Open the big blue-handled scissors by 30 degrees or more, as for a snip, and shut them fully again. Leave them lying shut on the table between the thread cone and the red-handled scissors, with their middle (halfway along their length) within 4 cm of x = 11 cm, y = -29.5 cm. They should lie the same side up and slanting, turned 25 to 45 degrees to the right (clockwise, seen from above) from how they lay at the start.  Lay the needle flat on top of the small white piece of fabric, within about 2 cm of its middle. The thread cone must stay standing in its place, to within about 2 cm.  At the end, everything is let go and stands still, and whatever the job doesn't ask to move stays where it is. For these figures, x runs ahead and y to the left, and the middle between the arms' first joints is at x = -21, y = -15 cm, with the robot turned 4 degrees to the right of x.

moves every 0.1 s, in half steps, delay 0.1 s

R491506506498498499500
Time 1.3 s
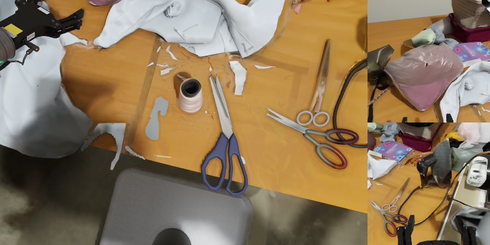C581 R613631262487559579599503514071e584634153 L443661330544557569585498448071e410652208

R483512513496498499500
R478516516494496500500
R478514516494496500500e520474488
R481512515493496498500e522468484
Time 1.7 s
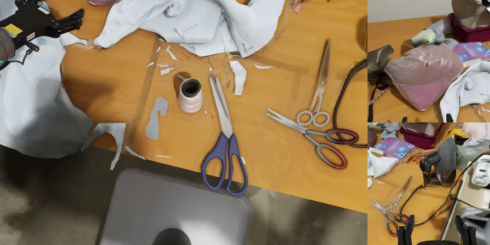C581 R610633264486561578599503516071e585633153 L443661330544557569585498448071e410652208

R479520508491496496500
R475520509491496498500
R474518511494496500500
R476514513494496500500
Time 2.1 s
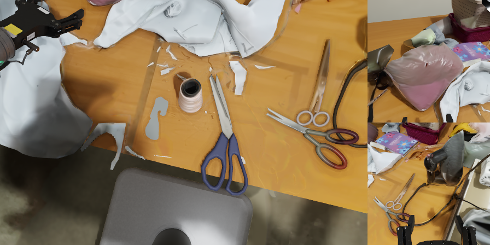C581 R606637266485566574598503518071e588630152 L443661330544557569585498448071e410652208

R476512513493496498500e516482500
R477512514495496497500e516482500
R478516510493496498500
R475518509494498500500
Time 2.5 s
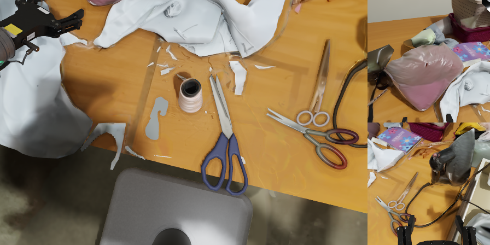C581 R601639269484569571598502520071e591628153 L443661330544557569585498448071e410652208

R473512509496498499500
R472512510494496500500
R472512510493496498500e514488507
R472512510495498497500e514488505
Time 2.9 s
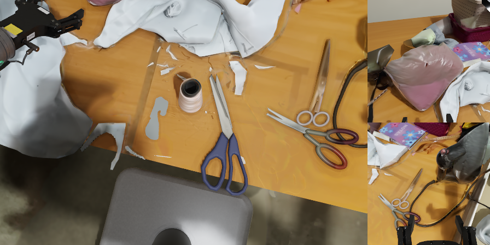C581 R597643271484572568598503521071e592627155 L443661330544557569585498448071e410652208

R473516507493498498500
R474516505494496500500
R475510507496496499500
R473512507496498499500
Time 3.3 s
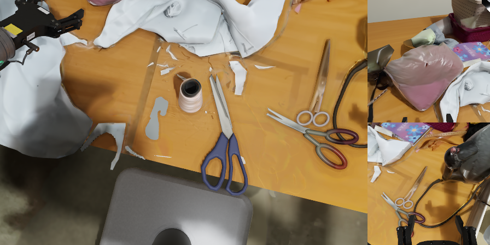C581 R592646272484575564597502522071e594625156 L443661330544557569585498448071e410652208

R471512508495498497500
R472512505493498498500e527462501
R473516501493498498500
R473518501493498496500
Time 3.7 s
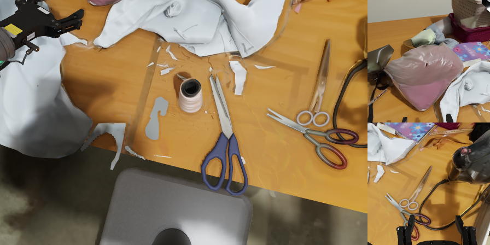C581 R587648274484577562597502523071e597622157 L443661330544557569585498448071e410652208

R474516503493498498500e521470507
R475516500493496498500
R475516500493498498500
R471512502494498500500e518476514
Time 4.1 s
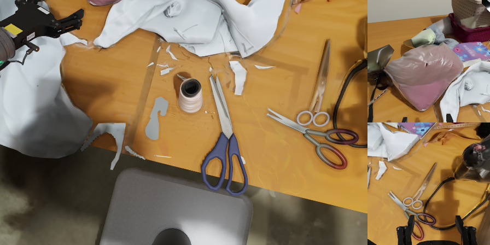C581 R582651274484580558597502523071e601617159 L443661330544557569585498448071e410652208

R471512502495498497500
R474512503495498497500
R469512502495498497500e516480521
R476510504495498497500e517476518
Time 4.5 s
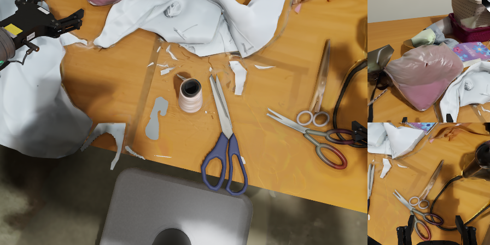C581 R576654274485582555597502524071e603615162 L443661330544557569585498448071e410652208

R475512500495498497500
R475510500495500497500
R469510500e514478521
R471508502496498499500e518468522
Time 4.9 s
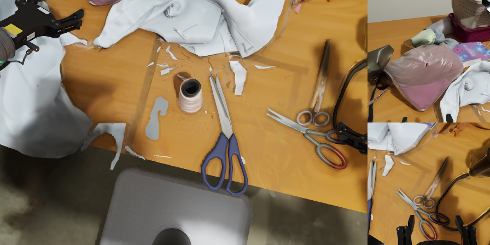C581 R571656274486584552597502523071e605613165 L443661330544557569585498448071e410652208

R475512499493498496500
R474510503
R474506503498500499500e511484524
R473508499496500499500e513478525
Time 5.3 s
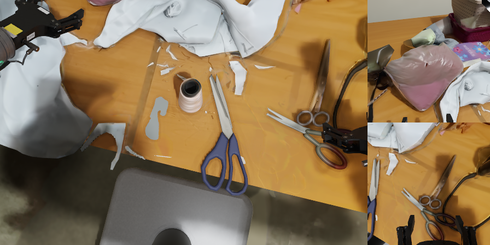C581 R566659274487586549597502523071e607611170 L443661330544557569585498448071e410652208

R479508499495500497500
R473510499496500499500
R469510500e503504526
R466510499496498499500e505496528
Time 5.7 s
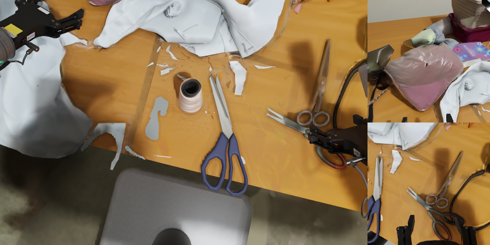C581 R561661273488588546597502522071e608611174 L443661330544557569585498448071e410652208

R474510497495500497500
R476506502498500499500
R473508499498500499500
R470508496496500499500e503496528
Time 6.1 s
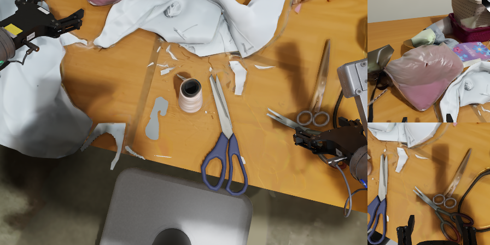C581 R556664273490590543598501522071e608612179 L443661330544557569585498448071e410652208

R467510494e506490529
R477508498497500497500
R474510497495502497500
R468510496e498502532
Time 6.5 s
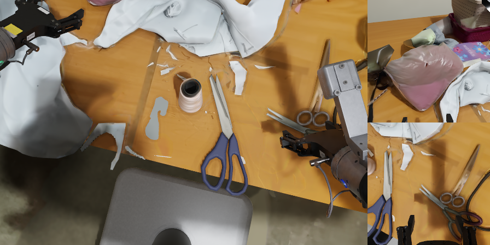C581 R551666271491591540598500521071e608613184 L443661330544557569585498448071e410652208

R472508497496500501500e503490528
R478508494
R476508496497502497500
R473512493
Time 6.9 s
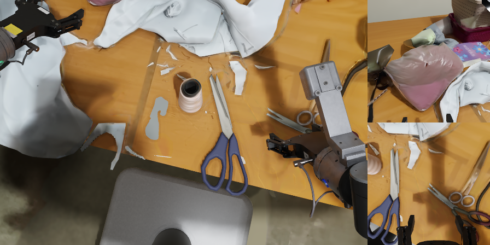C581 R546669270492592538598501520071e607613189 L443661330544557569585498448071e410652208

R467510492496500501500e500494531
R473512491496502499500e503484532
R478510494497502497500
R476508494
